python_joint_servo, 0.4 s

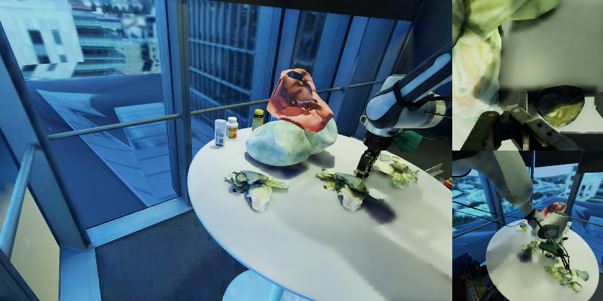R joints -11 43 -10 -105 12 144 -38, 596 -229 9, 0 0 -100, -19 98 0, 76. Camera 312 557 444, 73 -48 -48, -53 -85 5
arm.servo_j([-0.187, 0.751, -0.180, -1.832, 0.211, 2.520, -0.668])
arm.gripper.move(0.076)

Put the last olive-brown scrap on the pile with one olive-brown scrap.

arm.servo_j([-0.190, 0.755, -0.179, -1.827, 0.211, 2.523, -0.668])
arm.gripper.move(0.053)
